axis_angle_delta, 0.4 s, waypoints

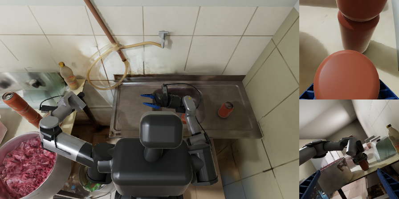R 394 48 374, -6 96 28, 86 19 -47, 100. L 325 653 225, -13 75 -65, 98 17 1, 69. Camera -190 9 1264, 55 0 -84, 0 -100 0

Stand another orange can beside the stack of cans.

right position: 0.0 0.0 0.0; rotation: 0.77 0.64 -0.06 0.3; gripper: 10.1
left position: 0.1 -0.1 -0.6; rotation: 0.12 0.97 -0.22 0.4; gripper: 5.0
